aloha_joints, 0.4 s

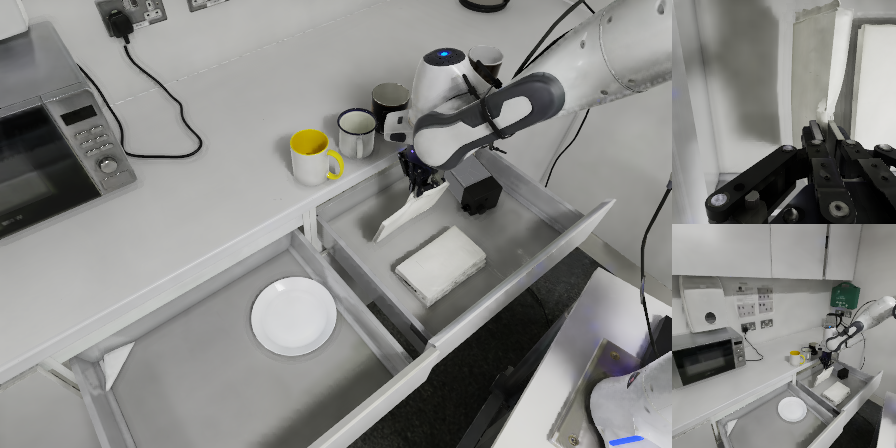R joints -24 22 11 -120 -7 141 -85, 569 -131 -33, -1 -1 -100, -98 22 1, 9. Camera 277 491 710, 39 -46 -80, -76 -65 0
[-0.410, 0.380, 0.188, -2.091, -0.119, 2.456, -1.485, 0.10]

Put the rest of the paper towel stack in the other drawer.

[-0.436, 0.217, 0.207, -2.356, -0.069, 2.564, -1.530, 0.00]
